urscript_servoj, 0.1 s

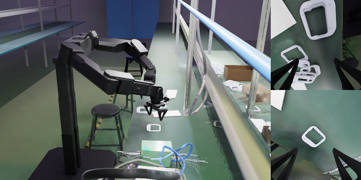R joints -70 36 89 -67 -75 13 73, 525 -243 85, 0 0 -100, 71 -70 0, 99. L joints 79 -22 -110 69 58 -48 -47, 462 107 58, -4 -4 -100, -97 24 3, 99. Camera 560 -1766 809, -10 93 -34, 99 10 0
servoj([-1.2181, 0.6318, 1.5518, -1.1651, -1.3104, 0.2219, 1.2732]) # right
rq_move(4) # right
servoj([1.3749, -0.3804, -1.9278, 1.2051, 1.0105, -0.8327, -0.8284]) # left
rq_move(2) # left

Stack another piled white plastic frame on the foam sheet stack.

servoj([-1.2147, 0.6303, 1.5508, -1.1588, -1.3186, 0.2275, 1.2750]) # right
rq_move(0) # right
servoj([1.4024, -0.4143, -1.9129, 1.1327, 0.9016, -0.9315, -0.7052]) # left
rq_move(1) # left
